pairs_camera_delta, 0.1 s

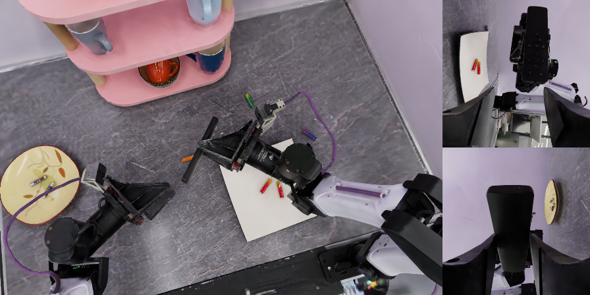R -31 -4 595, -88 -46 11, -2 27 96, 38. L -120 89 591, 69 -67 28, 2 -36 -93, 59. Camera 746, 1 -28 -96

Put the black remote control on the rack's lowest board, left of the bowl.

R: position x=+0 y=+1 z=+5 rotation rx=-0.6 ry=+0.9 rz=+0.1 grip=-38 | L: position x=+3 y=+0 z=-15 rotation rx=+4.4 ry=+1.5 rz=+2.4 grip=+1
